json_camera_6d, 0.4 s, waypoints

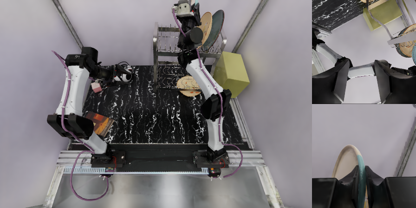R 178 -442 586, 19 -97 -14, 82 23 -52, 12. L -147 -129 670, 70 12 70, 8 -99 8, 47. Camera 853, -1 -51 -86
{"right": {"position": [0.178, -0.442, 0.586], "rotation": [-0.534, 0.015, -0.846, 0.824, 0.232, -0.516], "gripper": 0.012}, "left": {"position": [-0.147, -0.129, 0.670], "rotation": [-0.707, -0.001, 0.707, 0.082, -0.993, 0.081], "gripper": 0.047}}

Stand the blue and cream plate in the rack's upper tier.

{"right": {"position": [0.187, -0.417, 0.602], "rotation": [-0.533, 0.010, -0.846, 0.822, 0.243, -0.515], "gripper": 0.000}, "left": {"position": [-0.147, -0.129, 0.670], "rotation": [-0.707, -0.001, 0.707, 0.083, -0.993, 0.082], "gripper": 0.046}}
